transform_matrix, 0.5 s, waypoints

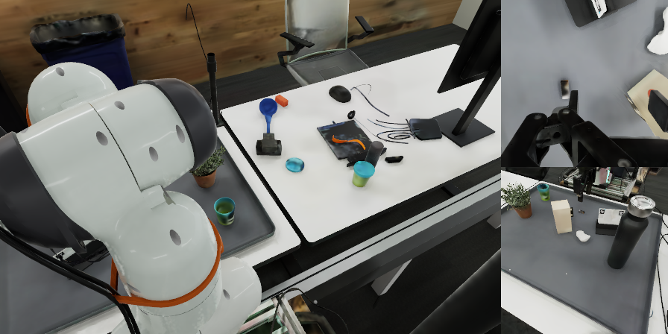R 445 105 137, 3 -1 -100, 100 -6 3, 71. Camera -203 -9 892, 61 -30 -73, -44 -90 0
matrix: 0.062 0.998 0.033 0.445 0.998 -0.062 -0.007 0.105 -0.005 0.033 -0.999 0.137; gripper: 0.071

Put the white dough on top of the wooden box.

matrix: 0.235 0.972 -0.003 0.548 0.972 -0.235 0.002 0.148 0.001 -0.003 -1.000 0.107; gripper: 0.070
